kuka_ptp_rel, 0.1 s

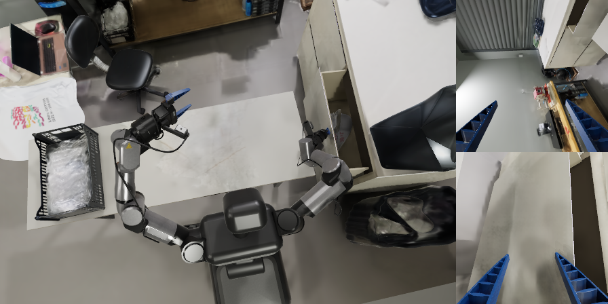R joints 86 -136 -52 -97 151 -51 154, 451 -572 43, 51 -59 -63, 6 -70 71, 67. L joints 51 144 100 -60 -24 -56 37, 509 100 630, 51 -84 -17, -9 15 -98, 101. Camera 11 -3 1570, 27 -1 -96, -18 -98 -4

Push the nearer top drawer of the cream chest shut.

R: PTP_REL {A1 3.03, A2 0.97, A3 -3.80, A4 0.48, A5 0.23, A6 -0.14, A7 -1.51}
R: GRIP(67.6)
L: GRIP(101.0)
